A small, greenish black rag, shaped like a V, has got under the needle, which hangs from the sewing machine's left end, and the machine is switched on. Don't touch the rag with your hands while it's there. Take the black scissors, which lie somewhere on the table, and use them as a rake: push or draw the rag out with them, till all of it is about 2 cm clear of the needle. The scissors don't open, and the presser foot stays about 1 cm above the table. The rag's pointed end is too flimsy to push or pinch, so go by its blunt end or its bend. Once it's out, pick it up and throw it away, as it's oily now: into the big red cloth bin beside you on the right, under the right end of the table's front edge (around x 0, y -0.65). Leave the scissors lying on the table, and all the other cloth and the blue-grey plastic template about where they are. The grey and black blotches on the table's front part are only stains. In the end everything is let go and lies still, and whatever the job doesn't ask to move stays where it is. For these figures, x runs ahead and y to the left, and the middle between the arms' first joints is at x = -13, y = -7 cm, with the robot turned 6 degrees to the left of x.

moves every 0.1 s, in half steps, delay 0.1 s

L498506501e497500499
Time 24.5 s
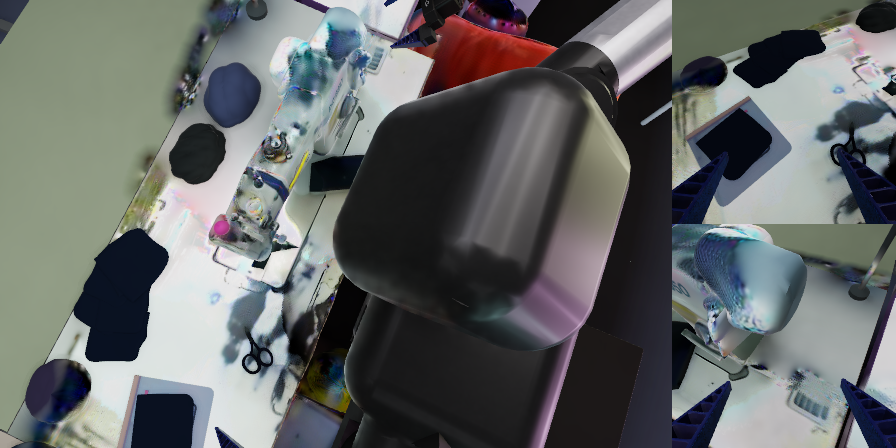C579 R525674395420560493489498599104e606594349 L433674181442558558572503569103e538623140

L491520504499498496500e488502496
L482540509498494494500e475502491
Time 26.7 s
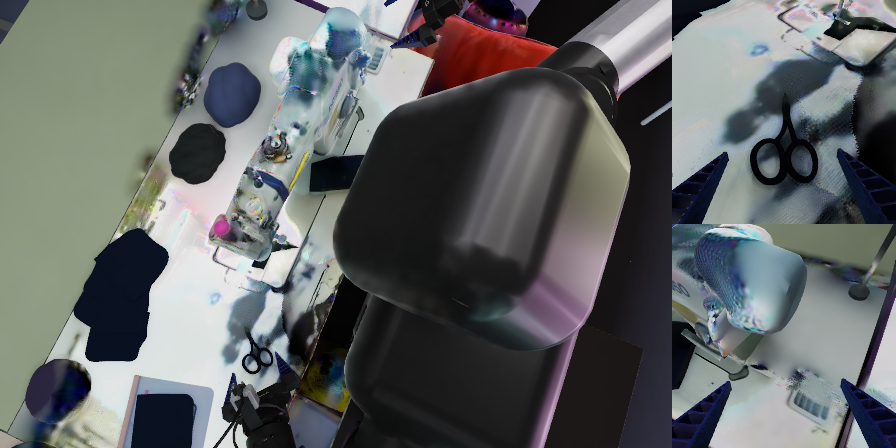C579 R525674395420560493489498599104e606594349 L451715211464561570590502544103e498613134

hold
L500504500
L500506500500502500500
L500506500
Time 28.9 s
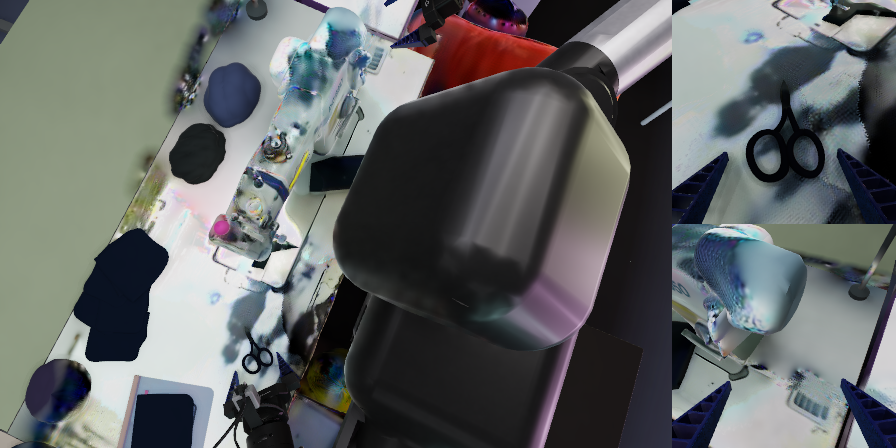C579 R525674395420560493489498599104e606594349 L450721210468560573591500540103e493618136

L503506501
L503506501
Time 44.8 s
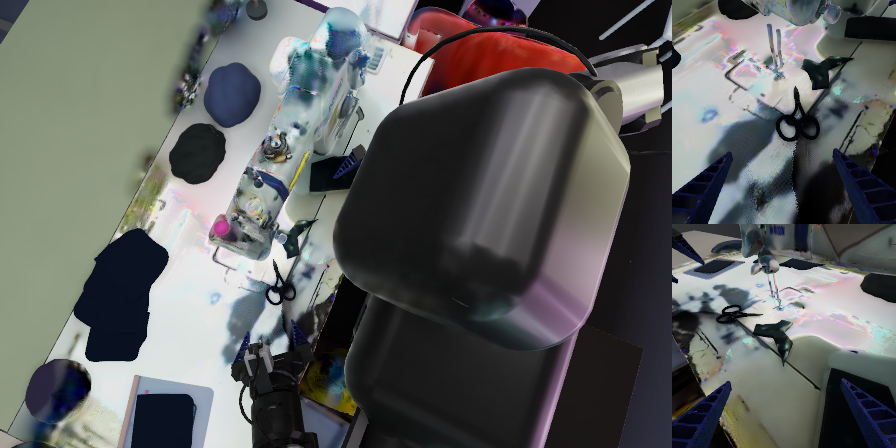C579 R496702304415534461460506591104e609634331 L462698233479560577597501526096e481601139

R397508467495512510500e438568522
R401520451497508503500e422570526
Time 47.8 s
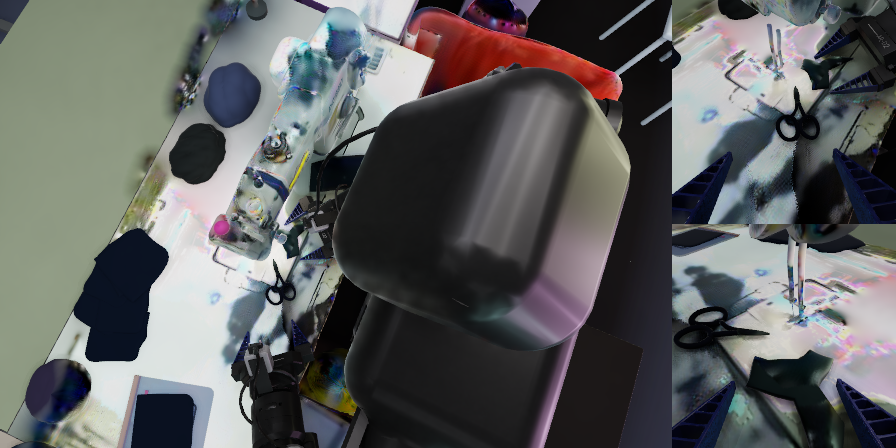C579 R469722280419544461457500590096e576657338 L462698233479560577597501526096e481601139

R501508502
R503508503
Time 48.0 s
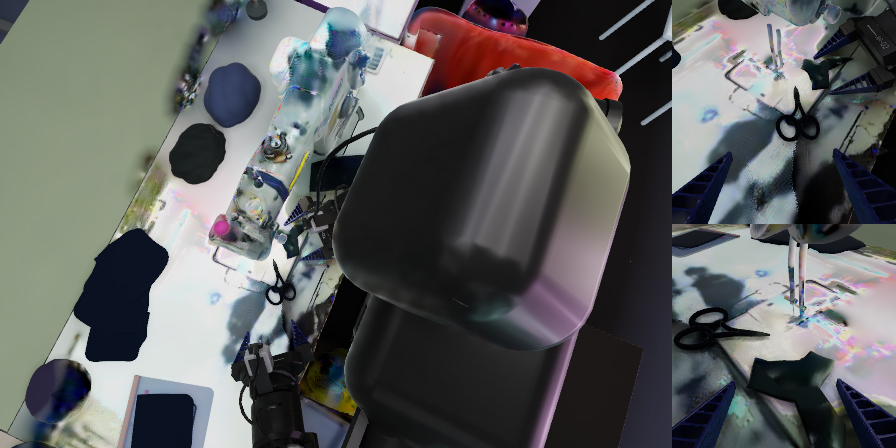C579 R469722280419543461457500590096e576657337 L462698233479560577597501526096e481601139

R500500500
R500500500500500500500
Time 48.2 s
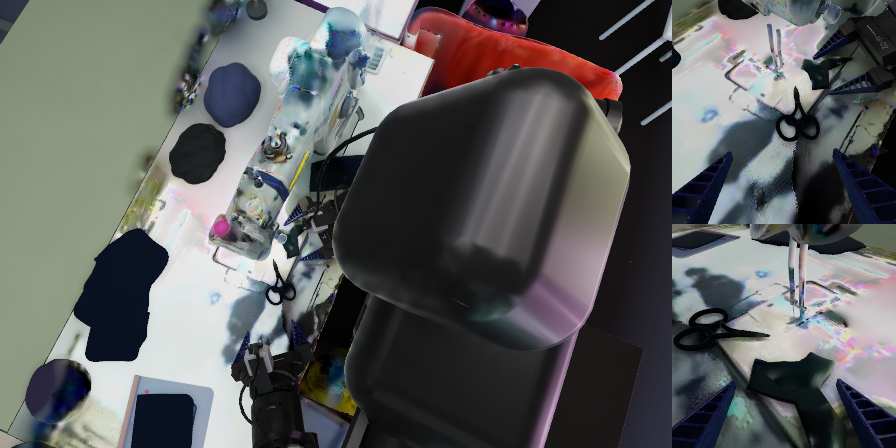C579 R469722280419543461457500590096e576657337 L462698233479560577597501526096e481601139

hold
hold
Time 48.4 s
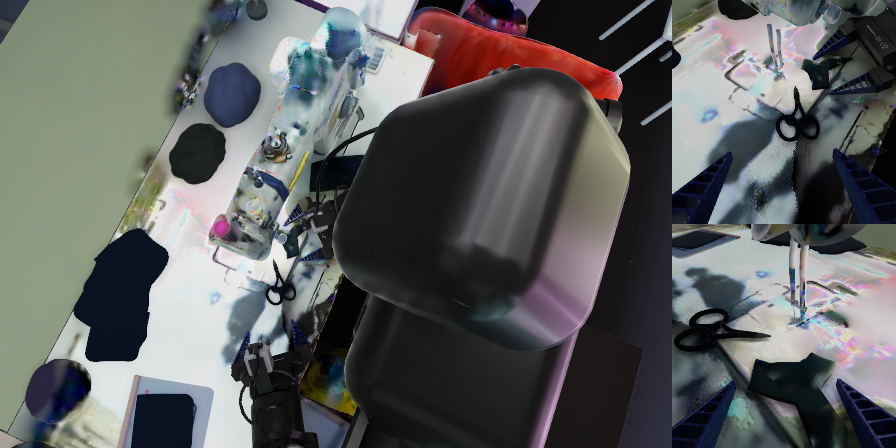C579 R469722280419543461456500590096e576657337 L462698233479560577597501526096e481601139

hold
hold
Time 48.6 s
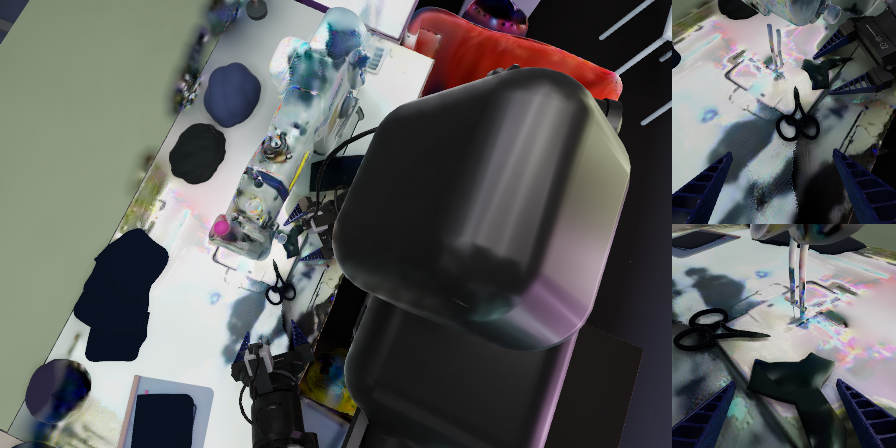C579 R469722280419543461456500590096e576657337 L462698233479560577597501526096e481601139

R501500502500500500469
R500500500500500500469
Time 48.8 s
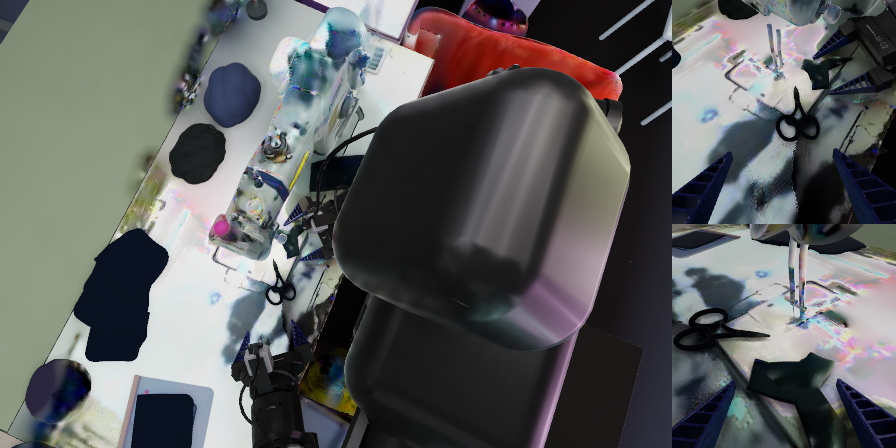C579 R469722280419543461456500590083e576657337 L462698233479560577597501526096e481601139

R500500500500500500482
R500500500500500500495
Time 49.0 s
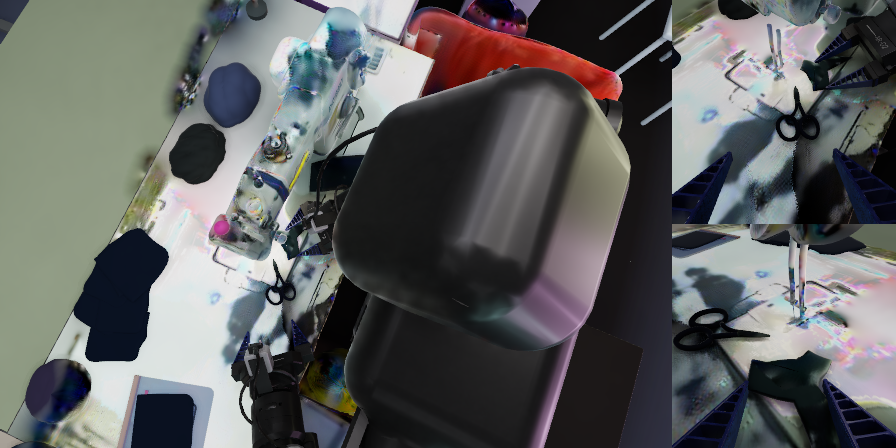C579 R469722280419543461456500590070e576657337 L462698233479560577597501526096e481601139

R500500500500500500495
R500500500500500500495
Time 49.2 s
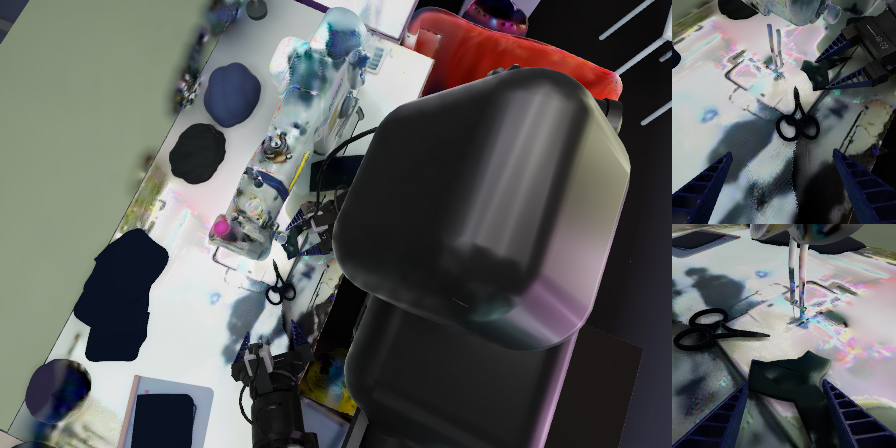C579 R469722280419543461456500590070e576657338 L462698233479560577597501526096e481601139

R508480503500498500505
R515458505
R537444513500486500500
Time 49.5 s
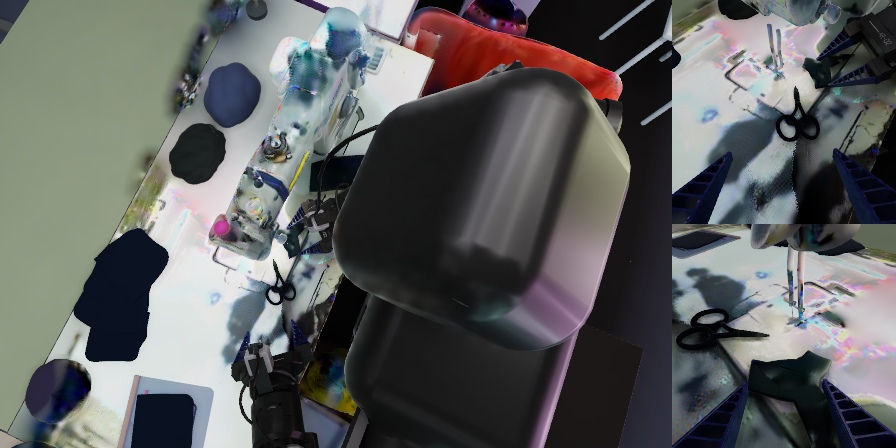C579 R470718281419543461456499590070e577654342 L462698233479560577597501526096e481601139

R560440522498476501500
R568440536500472500500
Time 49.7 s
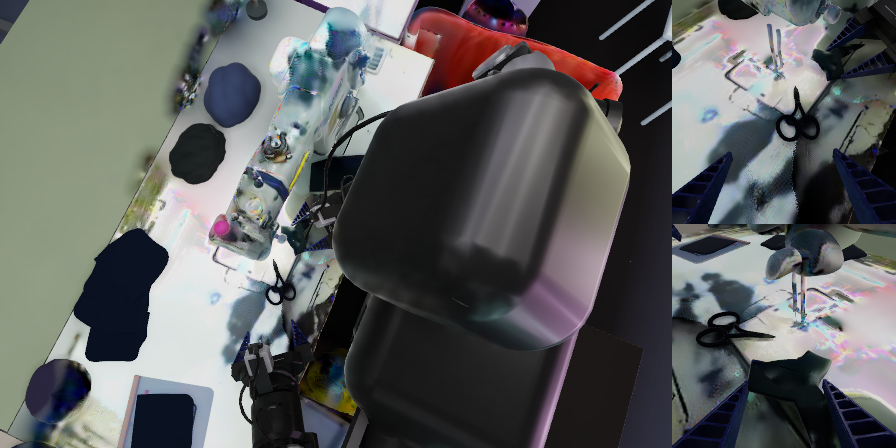C579 R477712284423543454448500586070e579646349 L462698233479560577597501526096e481601139

R570440537500472500500
R567442545502478499500
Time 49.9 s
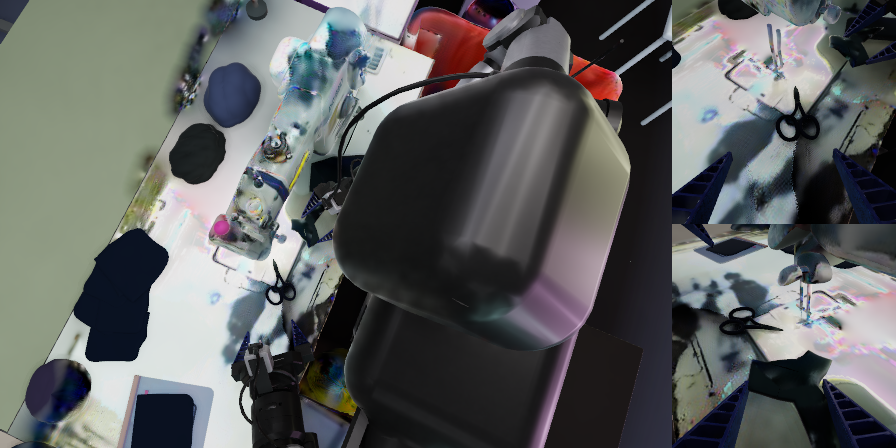C579 R484706288428544446439499580070e580635357 L462698233479560577597501526096e481601139

R566442549503484497500
R566442554504486494500
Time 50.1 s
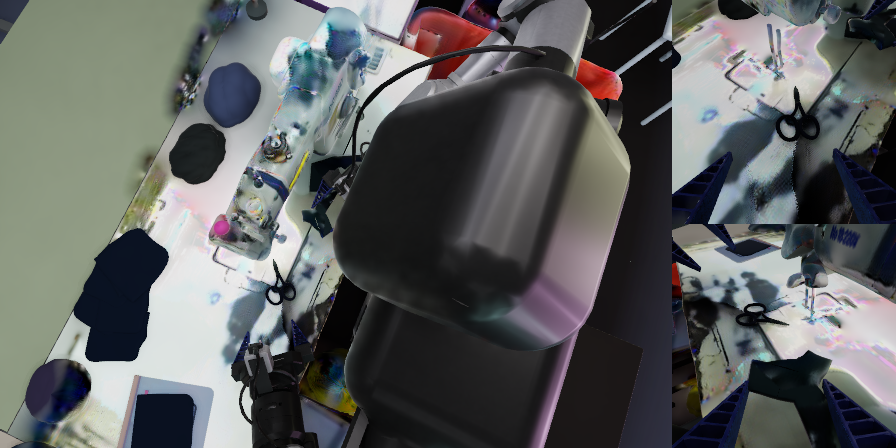C579 R492700294432545442435499576070e583622362 L462698233479560577597501526096e481601139

R563442557506488493500
R563444557506488493500
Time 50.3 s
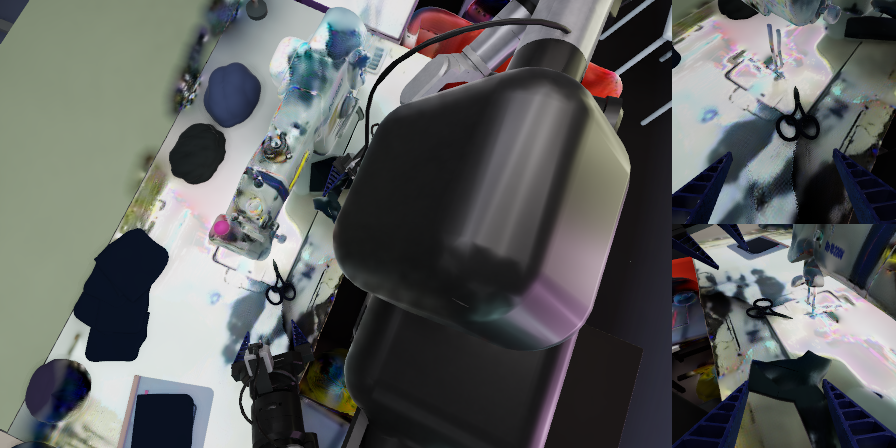C579 R498694300436548440431499573070e585609364 L462698233479560577597501526096e481601139

R564444554504488494500
R563446557505488496500
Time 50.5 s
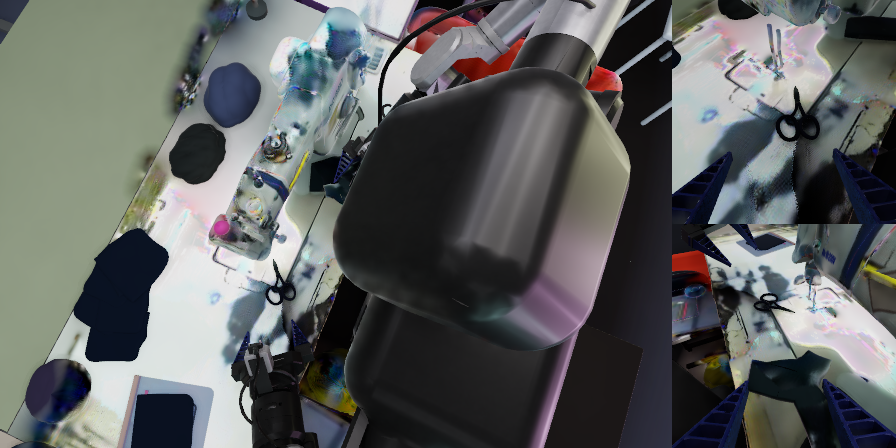C579 R505688306440550438428499570070e586597364 L462698233479560577597501526096e481601139

R566446558506488493500
R575438565506486493500e554416447
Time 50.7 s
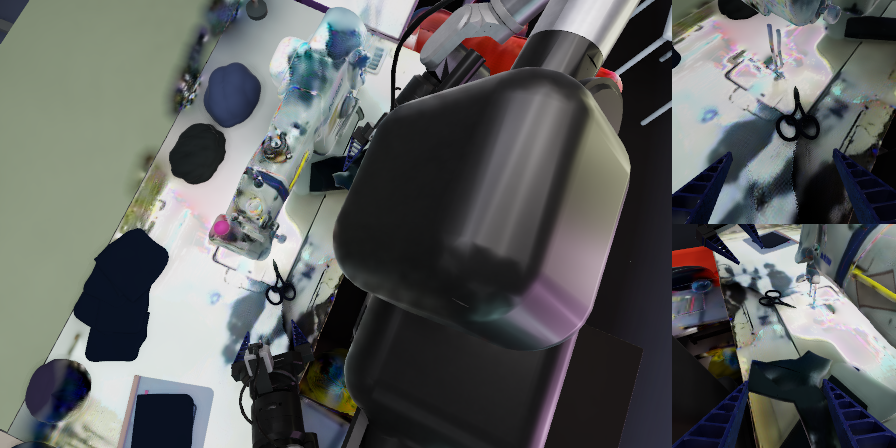C579 R509684310441551437427499568070e587590362 L462698233479560577597501526096e481601139

R589430579509484490500e572422431
R573452566511486489500e554440445
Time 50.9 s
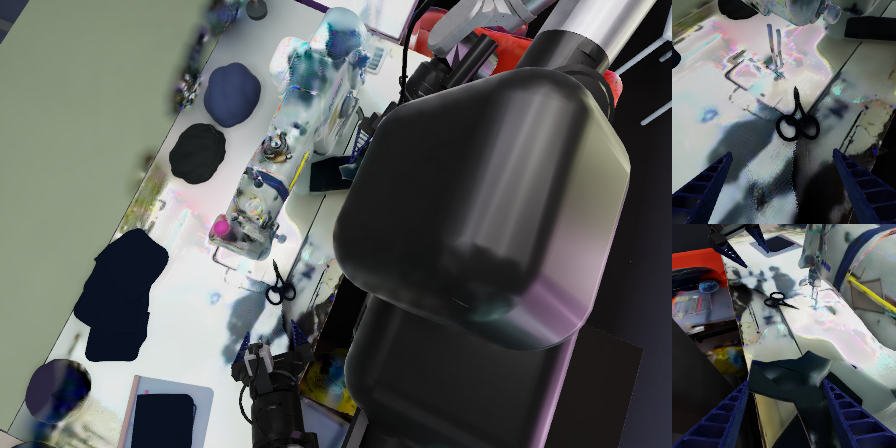C579 R514678314444551435424500565070e592584358 L462698233479560577597501526096e481601139

R547478544510492492500e524462469
R510496515
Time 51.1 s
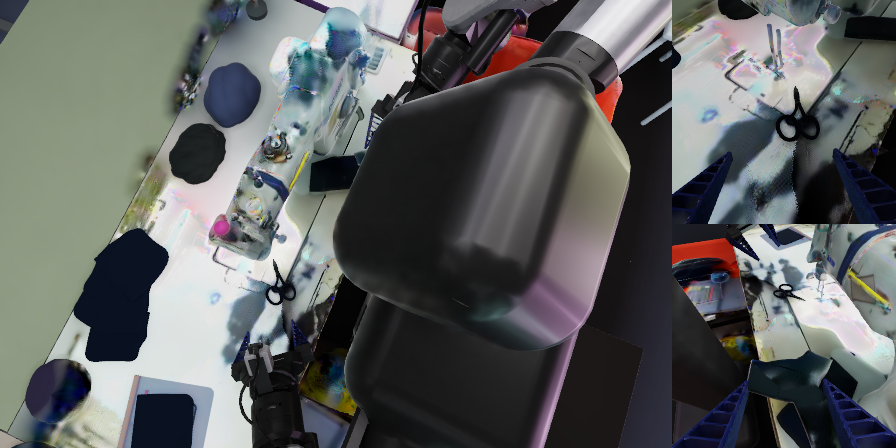C579 R520676320448556435422500562070e595580355 L462698233479560577597501526096e481601139

hold
hold
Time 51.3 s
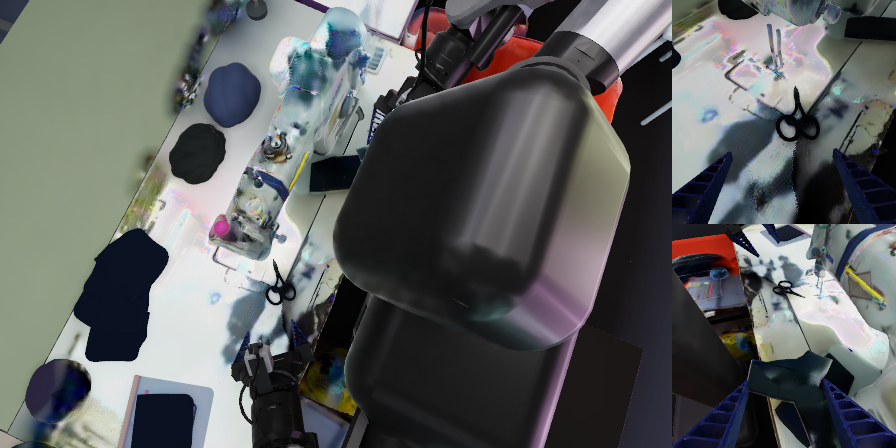C579 R520676320448556435422499562070e595579354 L462698233479560577597501526096e481601139

hold
R505512524508504499500e507500495
R522546590530512499500e527506481
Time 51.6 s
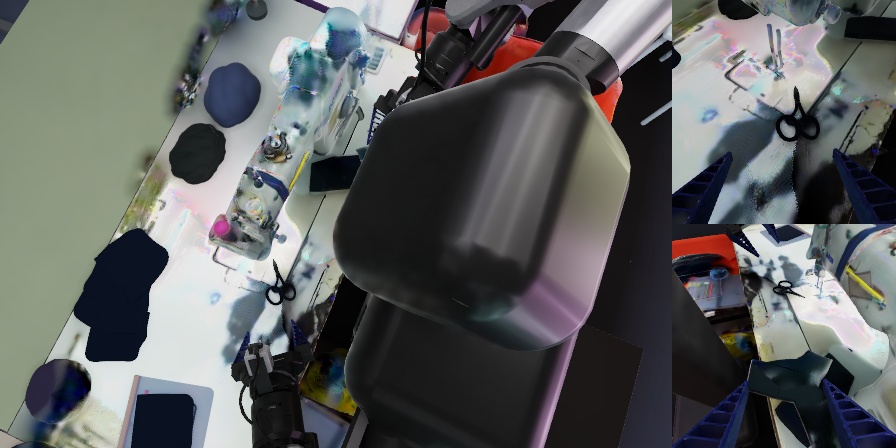C579 R520676322448557437422498563070e596580353 L462698233479560577597501526096e481601139

R556582671553524499500e551516461
R601600725569532495500e567530446
